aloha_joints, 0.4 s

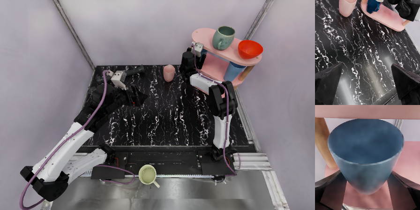R joints 20 121 90 29 60 0, 572 -252 242, 77 -64 -2, -64 -77 2, 68. L joints -34 50 55 -22 3 -24, 246 115 311, 76 -57 -29, -44 -80 41, 87. Camera -136 21 855, 51 0 -86, -2 -100 -2
[-0.591, 0.873, 0.960, -0.392, 0.045, -0.426, 1.00, 0.351, 2.111, 1.573, 0.503, 1.051, 0.008, 0.77]

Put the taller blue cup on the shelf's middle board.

[-0.591, 0.873, 0.960, -0.392, 0.045, -0.426, 1.00, 0.353, 2.126, 1.543, 0.567, 1.054, 0.006, 0.54]
